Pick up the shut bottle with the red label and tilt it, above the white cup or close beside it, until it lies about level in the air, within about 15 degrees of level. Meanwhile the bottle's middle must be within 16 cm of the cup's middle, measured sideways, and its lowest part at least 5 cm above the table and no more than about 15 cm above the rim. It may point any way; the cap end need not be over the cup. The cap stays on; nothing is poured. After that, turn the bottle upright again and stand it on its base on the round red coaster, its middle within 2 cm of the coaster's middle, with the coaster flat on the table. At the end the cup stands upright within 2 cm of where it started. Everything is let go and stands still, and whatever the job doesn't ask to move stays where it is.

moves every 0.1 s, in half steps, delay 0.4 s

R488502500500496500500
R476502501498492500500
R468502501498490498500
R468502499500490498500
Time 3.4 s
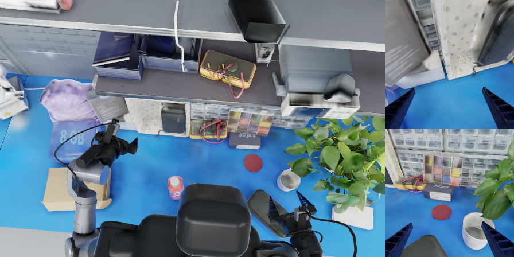C566 R593783310484527595599500517104e596722189 L438785374527559576593504464103e416772264

R476504499500494500500
R476504501500492500500
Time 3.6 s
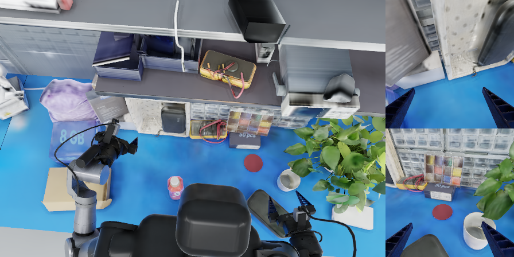C566 R591784310482527595598500519104e596722190 L438785374527559576593504464103e416772264

R472502501498490500500
R468502501498490498500
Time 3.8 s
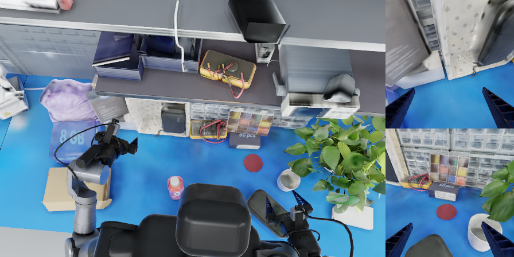C566 R588784310479528594598499522104e597721190 L438785374527559576593504464103e416772264

R468502501498490498500
R468502501500490500500
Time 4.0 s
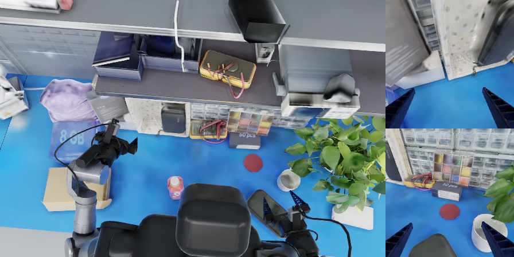C566 R586784310477528593597499524104e598721191 L438785374527559576593504464103e416772264

R468504501500490500500
R468504499500490500500
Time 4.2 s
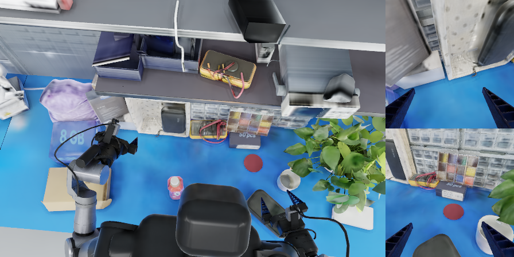C566 R583785310474529592596499528104e599721192 L438785374527559576593504464103e416772264

R470502501498490498500
R470502501498490498500
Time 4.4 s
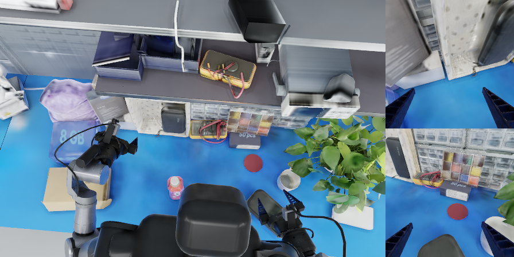C566 R580785310471530591595499531104e601720192 L438785374527559576593504464103e416772264

R468502501500490500500
R468504501500490500500
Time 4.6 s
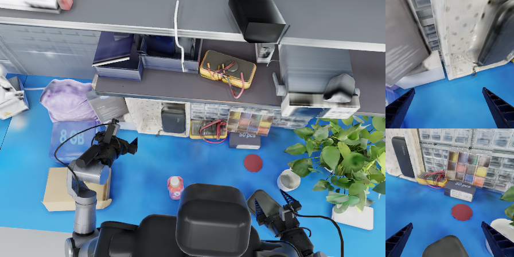C566 R577786310468530590594499534104e602721193 L438785374527559576593504464103e416772264

R468504501498490500500
R468502501498490498500
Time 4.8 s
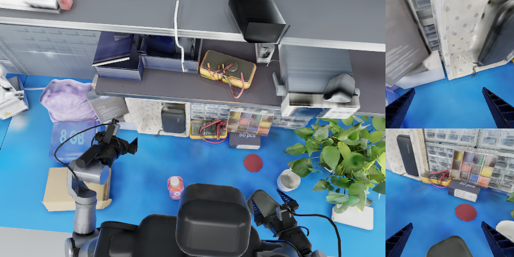C566 R574786310465531589593498537104e603721194 L438785374527559576593504464103e416772264

R468502501500490498500
R468502501500490500500
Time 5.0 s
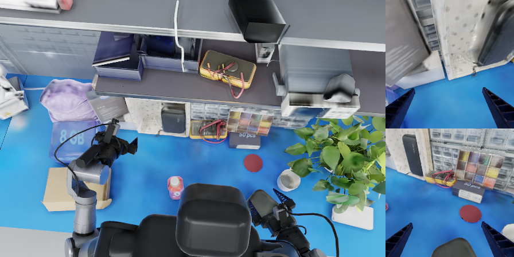C566 R571786310462531587592498540104e605721196 L438785374527559576593504464103e416772264

R470502499500492500500
R470502499500492500500
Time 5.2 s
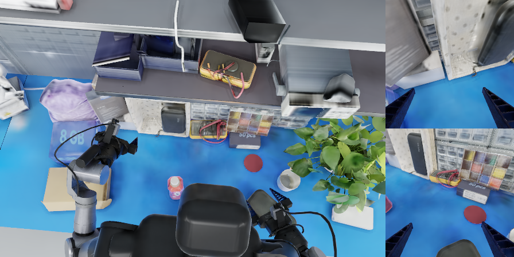C566 R568787310460532586590498543104e607721197 L438785374527559576593504464103e416772264

R468502501498490500500
R468502501498490498500
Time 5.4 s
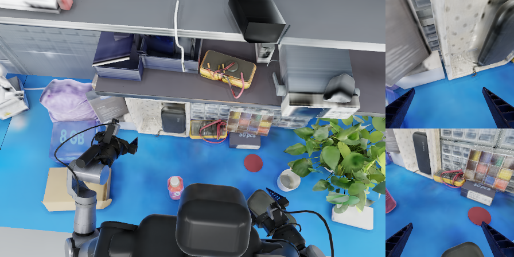C566 R565787310457532584589498546104e608721198 L438785374527559576593504464103e416772264

R468502501500490498500
R468504501500490500500
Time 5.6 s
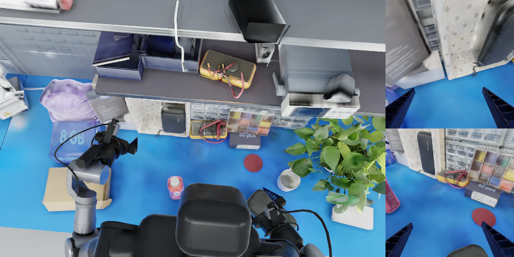C566 R562788310455532583587498549104e610722200 L438785374527559576593504464103e416772264

R468504501498490500500
R468504501498490498500
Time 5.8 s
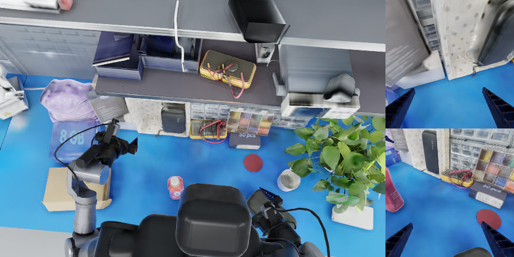C566 R559788310452533581586498552104e611722201 L438785374527559576593504464103e416772264

R470502501500490500500
R470502501500490500500
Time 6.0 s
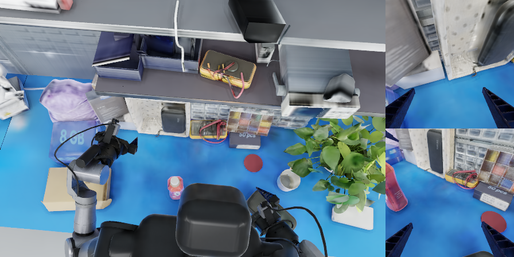C566 R556788310449534579584498554104e613723203 L438785374527559576593504464103e416772264

R470504501498490498500
R468502501498490498500
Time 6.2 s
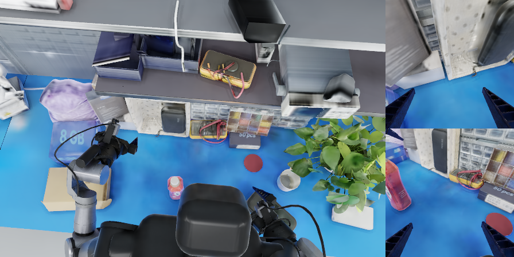C566 R553789310447535577582498557104e615724206 L438785374527559576593504464103e416772264

R468502501500490500500
R468502501500490500500
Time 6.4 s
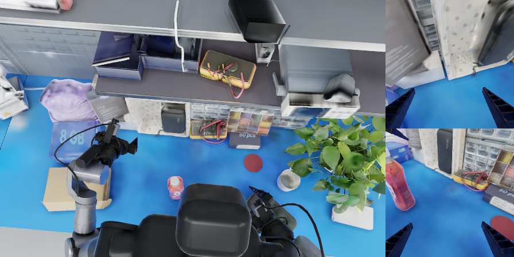C566 R550789310444535576580498560104e617725208 L438785374527559576593504464103e416772264

R470504501498490500500
R470504499498490500500
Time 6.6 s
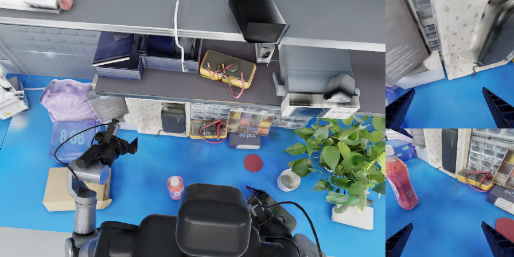C566 R547790310442536573578498563104e619726211 L438785374527559576593504464103e416772264

R470504499500490500500
R470504501500490498500
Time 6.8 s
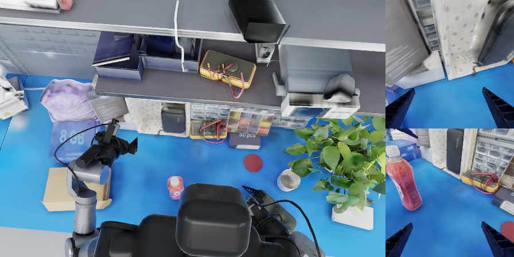C566 R544790311440536571576498565104e620727214 L438785374527559576593504464103e416772264

R472504503498490498500
R470502501498490500500
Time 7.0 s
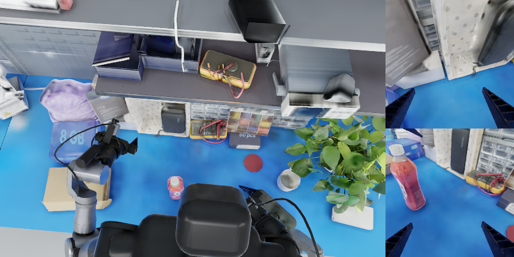C566 R541791311437537569574498568104e622728218 L438785374527559576593504464103e416772264

R468502501500490500500
R468504501500490498500
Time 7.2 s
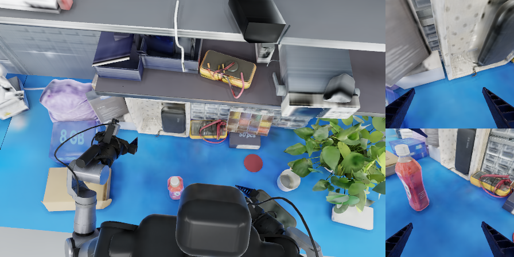C566 R538791311435537567571498570104e623729221 L438785374527559576593504464103e416772264

R470506501500490498500
R470506501498490500500
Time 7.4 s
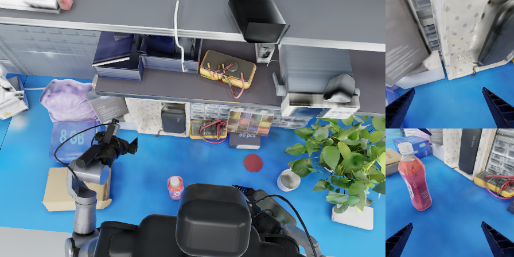C566 R536792311433538564569498573104e625730225 L438785374527559576593504464103e416772264

R474506501498492500500
R474506503500490498500
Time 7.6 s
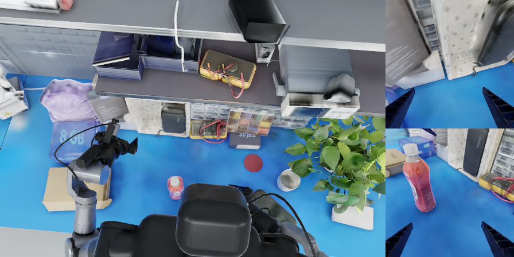C566 R532792311431538562566498575104e625732229 L438785374527559576593504464103e416772264

R472506503500490498500
R470506503500490498500
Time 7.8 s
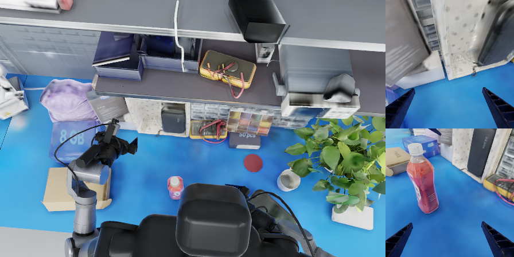C566 R529792311429538559564499577104e626733232 L438785374527559576593504464103e416772264

R470506503498490498500
R470506503498490500500
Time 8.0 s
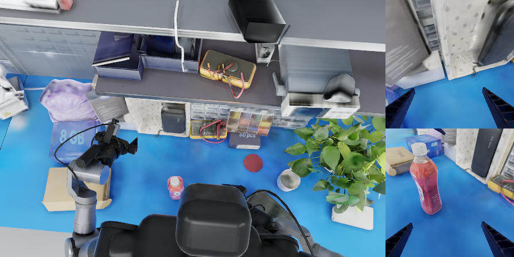C566 R526793311427539557561499579104e627735236 L438785374527559576593504464103e416772264

R470506503500490500500
R470506503500492498500
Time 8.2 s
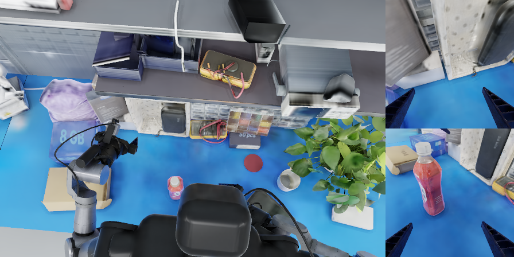C566 R524794311426540554558499581104e627736241 L438785374527559576593504464103e416772264

R472506503500492498500
R484502503
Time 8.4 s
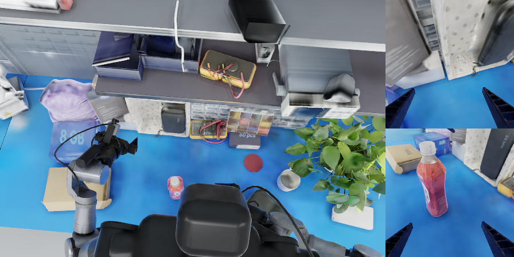C566 R521794312424540551556499583104e627737245 L438785374527559576593504464103e416772264

R486504504500496500500
R482506505
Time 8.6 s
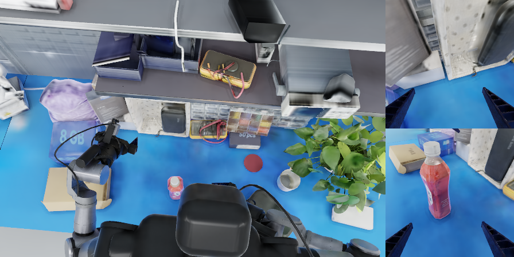C566 R518795312423541549553499585104e626739249 L438785374527559576593504464103e416772264

R480506505500496500500
R482506505498496500500
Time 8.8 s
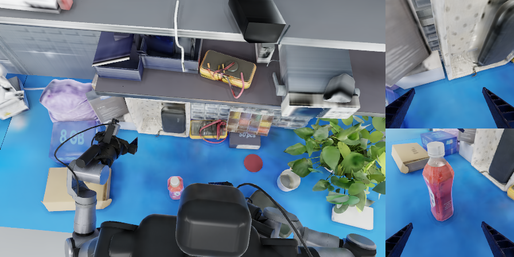C566 R515795312422541547551499586104e626740252 L438785374527559576593504464103e416772264

R484506505500496498500
R486504502
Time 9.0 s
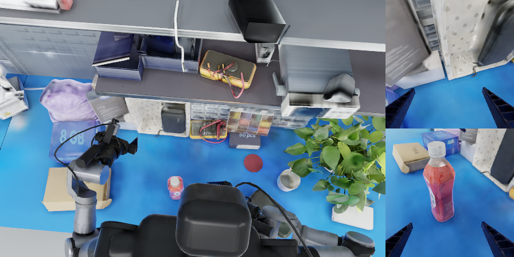C566 R514796312421541546550499587104e625741254 L438785374527559576593504464103e416772264

R488504502500496500500
R488504502
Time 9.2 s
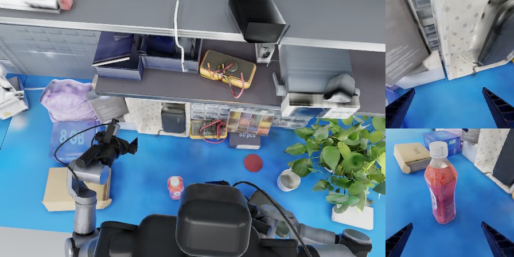C566 R512796313421541545549500587104e625742256 L438785374527559576593504464103e416772264

R488504504
R490504502500498500500
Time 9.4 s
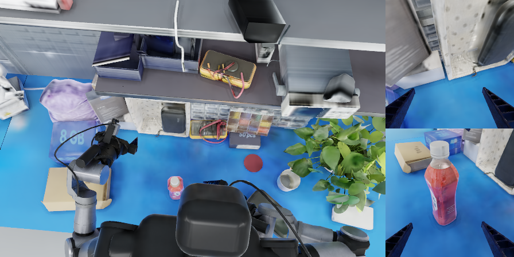C566 R510797313420542544548499588104e624743258 L438785374527559576593504464103e416772264

R492504502
R490502502500498500500
